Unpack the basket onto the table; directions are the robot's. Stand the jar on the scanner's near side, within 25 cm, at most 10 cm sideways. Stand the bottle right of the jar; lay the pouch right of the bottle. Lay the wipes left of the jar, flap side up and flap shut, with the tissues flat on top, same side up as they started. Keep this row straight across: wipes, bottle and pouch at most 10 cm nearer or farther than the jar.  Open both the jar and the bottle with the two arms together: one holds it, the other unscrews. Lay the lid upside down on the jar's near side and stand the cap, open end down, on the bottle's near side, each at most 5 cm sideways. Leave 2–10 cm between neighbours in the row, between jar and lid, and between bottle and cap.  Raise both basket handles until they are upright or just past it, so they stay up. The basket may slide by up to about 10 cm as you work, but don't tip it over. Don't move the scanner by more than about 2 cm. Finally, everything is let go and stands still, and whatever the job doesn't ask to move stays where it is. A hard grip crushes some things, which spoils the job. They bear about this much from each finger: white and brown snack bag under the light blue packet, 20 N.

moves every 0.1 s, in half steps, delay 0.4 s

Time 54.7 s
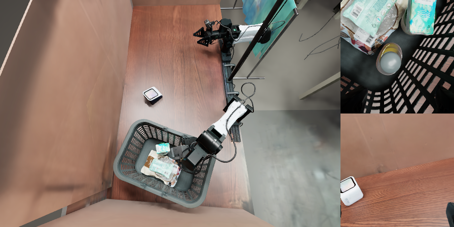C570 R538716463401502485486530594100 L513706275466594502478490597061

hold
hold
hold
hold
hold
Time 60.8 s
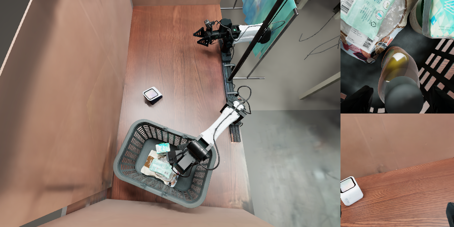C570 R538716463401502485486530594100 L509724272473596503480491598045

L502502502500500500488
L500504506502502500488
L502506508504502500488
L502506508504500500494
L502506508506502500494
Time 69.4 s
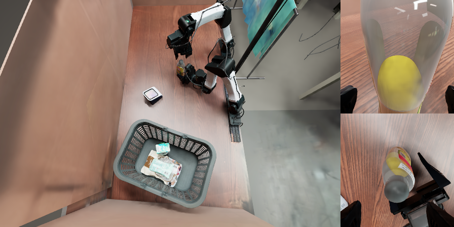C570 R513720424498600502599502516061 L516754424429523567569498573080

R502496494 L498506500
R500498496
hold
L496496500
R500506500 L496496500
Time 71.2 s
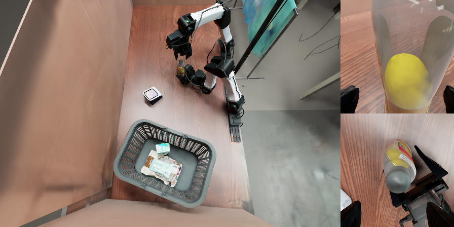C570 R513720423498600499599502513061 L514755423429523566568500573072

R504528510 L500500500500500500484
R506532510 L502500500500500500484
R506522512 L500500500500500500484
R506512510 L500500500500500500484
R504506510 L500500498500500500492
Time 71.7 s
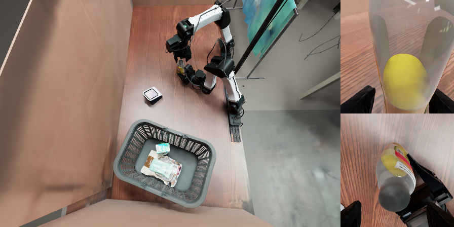C570 R513727423500600501599499513061 L514755423429523566568500573041

R504506510 L500500500500500500492
R504506510 L500500500500500500492
R504504510500502500492
R502500508500502500492
R500494504500500502484
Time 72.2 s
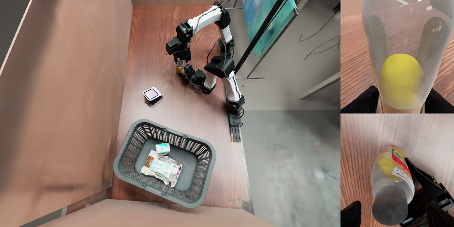C570 R514729423501600501599499513061 L514755423429523566568500573039

R500492502498500502484
R500492502498500502484
R502492502498500502484
R504492504500500500484
R506492502500500500484
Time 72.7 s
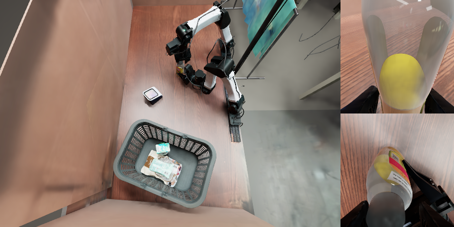C570 R514731423502600501599498513040 L514755423429523566568500573039

R504492500500500500492
R504492500500500500492
R504492500500452500492
R502492500498404500490
R502494500498362500490
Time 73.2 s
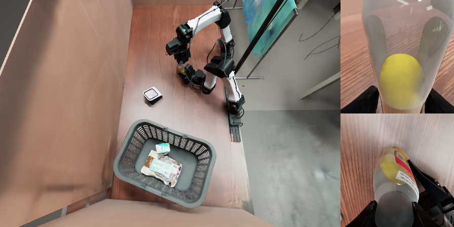C570 R513731424500600502599499513031 L515755424430523567569500572039

R502496500500338500490
R504496500500326500490
R502498500500324500490
R500498498498324500490
R500498498498326500490
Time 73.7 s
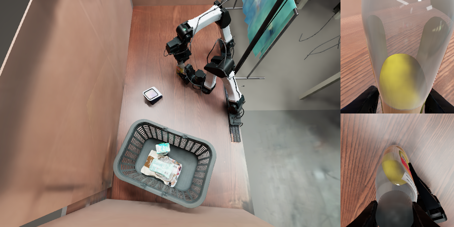C570 R514731424500600501582499557030 L515754424429522567569500573039

R500492496498374500490
R498490494498420500490
R498488494498460498490
R496484492498478498490
R496490490498488500490 L498500496
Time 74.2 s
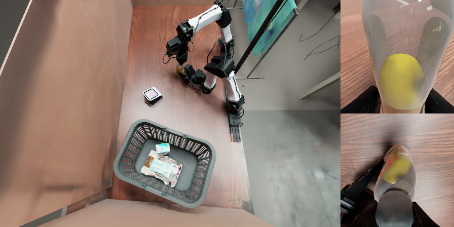C570 R515729424499600501496499600030 L515755424429523567569500573039

R494500488498492500490 L498500496
R494504490 L498500496
R494504492 L498500496
R494504492 L498500496
R494504492 L498500496
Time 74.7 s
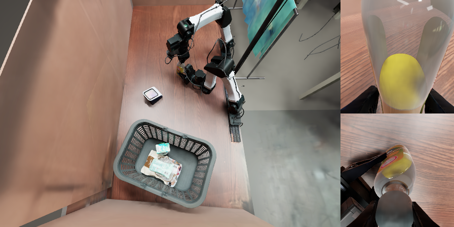C570 R515727425499600501481498598030 L515755424430523568570500572039

R494504492 L498500496
R494506494
R496508494
R498510496
R498512498
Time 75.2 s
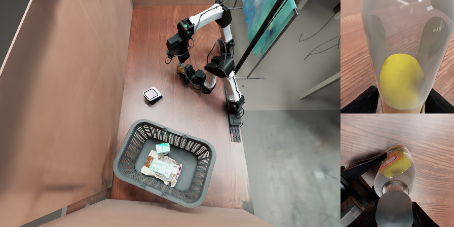C570 R515726425498600501479499598030 L515755424429523567569500573039

R498512500 L504500504
R498512500 L504500504
R500510502 L504500504
R500506502 L504500504
L504500504
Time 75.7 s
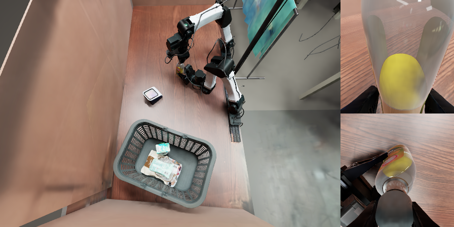C570 R514726424498600500479500598030 L514755423428523566568500574039

L504500504
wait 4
R502474500 L502500502500500500540
R502450500 L502500502500502500540
R504454498496480504490 L502500502500500500533
R508476498494458508490 L502500502500500500513
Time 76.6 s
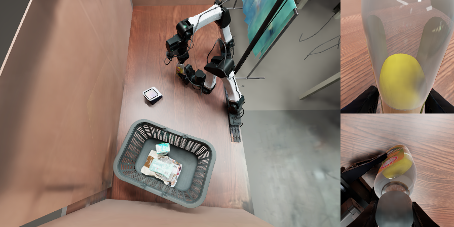C570 R514727424499600501479499598030 L514755423428523566568500574039

R526492503496440506490 L533480471490496488506
R538488507496432506490 L562460438479490477500
R542482504494428508490 L561418412483482481509
R540486502494426506490 L539386406492476492509
R540486502494424506490 L520392397494472494505
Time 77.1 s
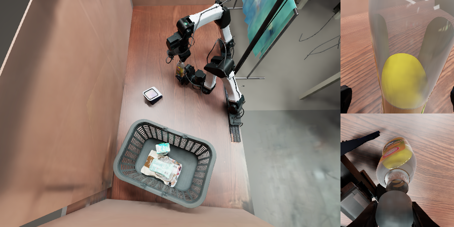C570 R517724426502600502465499594030 L516757422430528565568499574089

R540486502494424508490 L508396386496468494500
R540498502494428508490 L500394382498468496500
R540508500494432508490 L498394384498472496500
R540534500496444504490 L488382390498476498500
R542552500498454504490 L484372397500480500500
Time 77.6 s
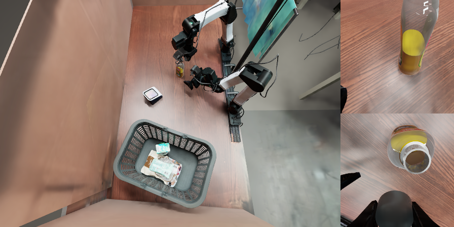C570 R526725428502600500429501570030 L528741401429549551558499582098

R542578500498466502490 L486372400498488500500
R542594500500476502490 L490378400496492498500
R538600501502486500490 L490380402496496496500
R536600501502492500490 L490380404496500496500
R524588501 L490384404494502496500
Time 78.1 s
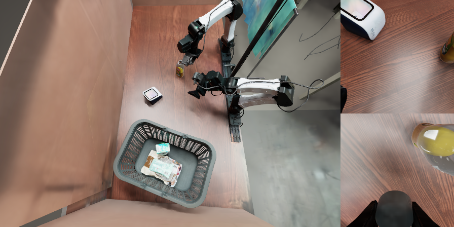C570 R533736428500600499410501543030 L529723373426560530536498593098

R522580505 L490390404494504496500
R514570505 L490396402492506494500
R512562504 L490402400490508494500
R508540504 L490416398488510494500
R508520504 L490428394488512494500
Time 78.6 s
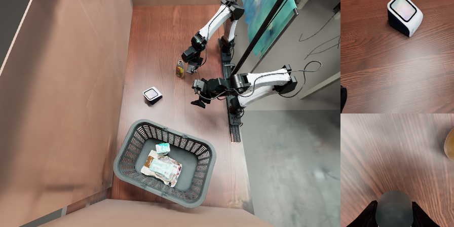C570 R538756428499600498407500537030 L528703348431570519523495597098

R504508502 L492444392488514494500
R502506500 L492456388488516492500
R502506500502502502531 L496472386488520490500
R502506500502502502531 L496484384486522491500
R502504502504502500518 L496494382486524491500
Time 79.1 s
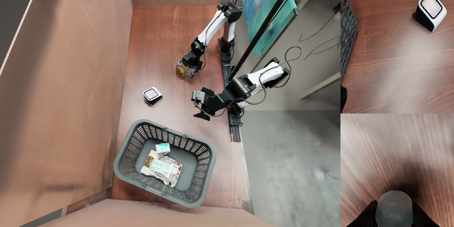C570 R539763429501600499407501536030 L528689324440579515518495598098

R500504502 L496504382482520495500
L497504420484516499500
L503500464488512500500
L504492496492510502500
L502490500494508502500
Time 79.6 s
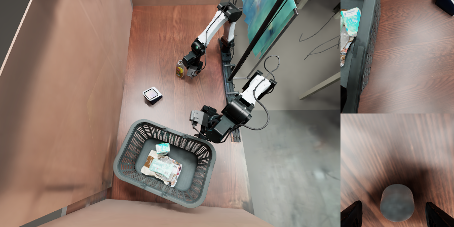C570 R540764428501600499407501537059 L527687298450585515523496597098

L504492500
R498498498 L502494500
R496498498
R496498498
R496496498
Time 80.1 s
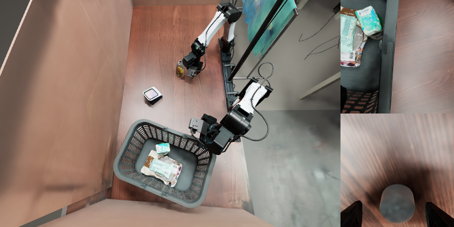C570 R540765429501600500407501537059 L527687294450586513528502596098

R496496498
R496496496
R496496496
R496496496
R496496498
R496498498
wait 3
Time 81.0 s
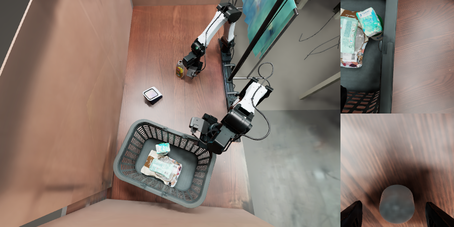C570 R540764428501600500407501537059 L527687293450586513529503596098

hold
R500474500492498504500 L500524500502498500500
R500450500484498507500 L500548498504500500500
R500426498476498511500 L504564504506500500500
R502414498472498511500 L506558510
R508444502478498505500 L511538520500500506500
R512476504488498498500 L513524526500500506500
R516496505494498496500 L517506535500498506500
R514500505494500496500 L520496541500496508500
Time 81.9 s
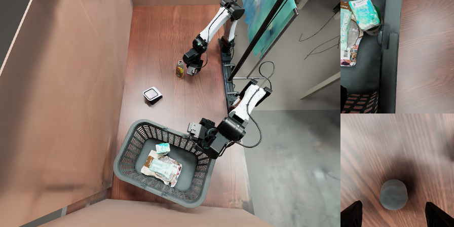C570 R538755427494599492407497537059 L527700292453587516528498596098

R514500507496500496500 L522486545498494508500
R516500507496500494500 L520484549498494508500
R512498508 L522488553502492504500
R508498504 L526492557504490502500
R504500502 L524492557502490500500
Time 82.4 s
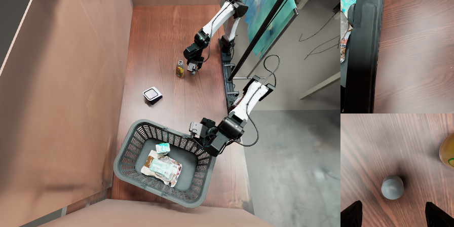C570 R538752427493599488407498536059 L530704296452586515527499596098

L526494557502492500500
L520496543502494500500
L513496530
L498488508502496502500
L490480494
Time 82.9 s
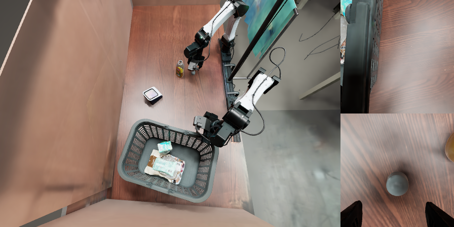C570 R540752428495599486407500536059 L534703303449585512522500598099

L485452487502490512500
L479428481503484522500
L479408481503476532500
L479400483507474536500
L484426495507480528500
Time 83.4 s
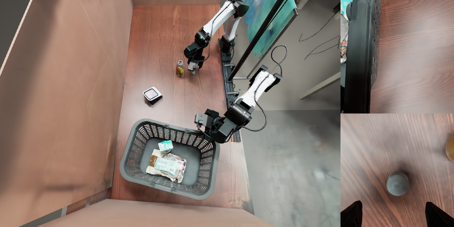C570 R540752428495599486407500536059 L534701304449585511520499598099

L488448502503490520500
L494468508501496514500
L496470508498498512500
L496472508496500510500
L498472508496500510500
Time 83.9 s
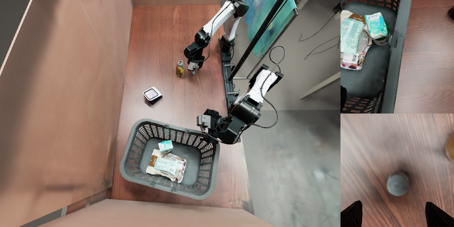C570 R540752428495599486407500536059 L532689299437577506506497600099

L498476506494500508500
L498484504496500506500
L498492502
hold
hold
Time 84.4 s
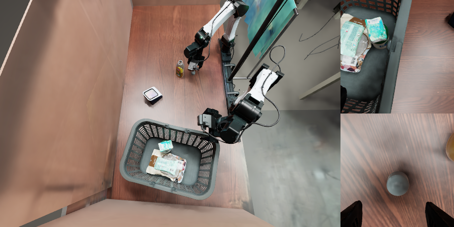C570 R540752428495599486407500536059 L531687300434575505505498600099

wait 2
L469500461500492500500
L439496422500484502500
L420508397502478500500
L420530395508476494500
L428546407508480490500
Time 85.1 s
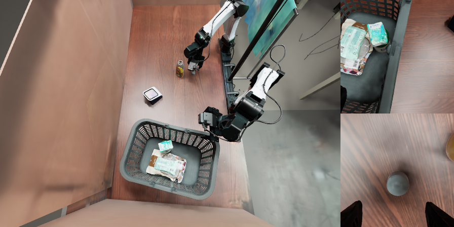C570 R540752428495599486407500536059 L530684299432573503504500600099

L435554414506484488500
L443576430503490484500
L448592438501496482500
L458612452501502478500
L464624457501508476500
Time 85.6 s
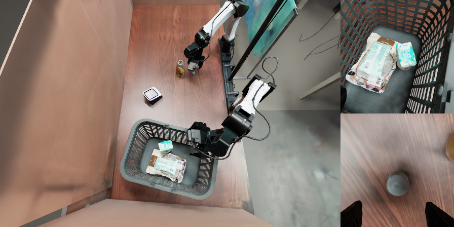C570 R540752428495599486407500536059 L514685279430572495493499600099

L467630465499512474500
L467634465497516474500
L467634467495518474500
L469634467495518474500
L471634467495518474500
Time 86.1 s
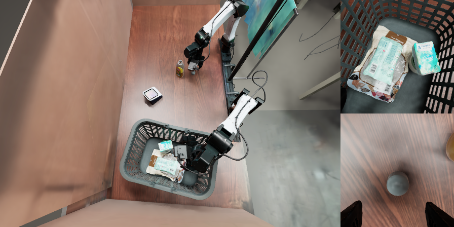C570 R540752428495599486407500536059 L505704269438579498493497600099

L471634467495518474500
L483598481497514480500
L496562494497510484500
L502530502498506490500
L500516502496506494500
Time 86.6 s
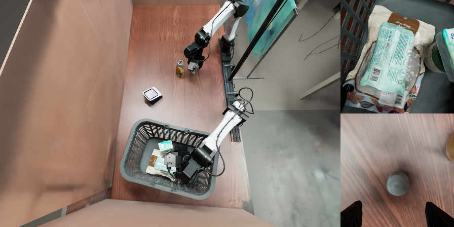C570 R540752428495599486407500536059 L498728262449586503502498600099

L502522506500504492500
L502522506500504492500
L502522504500504494500
L502520502
L504516502
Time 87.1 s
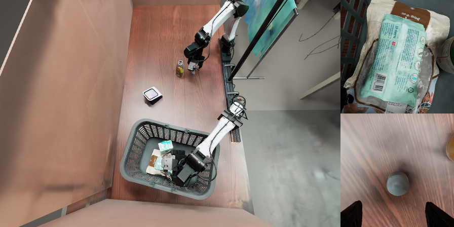C570 R540752428495599486407500536059 L497733261452588504505498600099

L504512502
L502508502
L502508502
L502508502
L502504502
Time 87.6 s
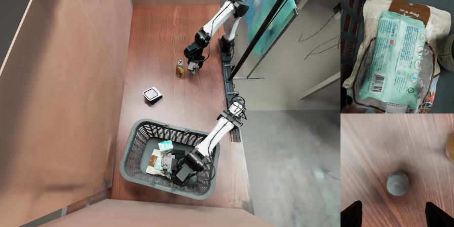C570 R540752428495599486407500536059 L497734261454589504507499600099

L502504502
L502504502
L502504502
hold
hold
hold
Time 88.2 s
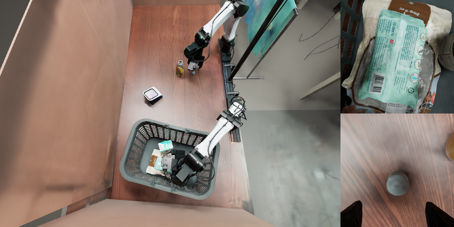C570 R540752428495599486407500536059 L497735261454589504507499600099

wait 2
L490520494
L482538489500498500500
L482544489
L484546493
L484534493
L486524493
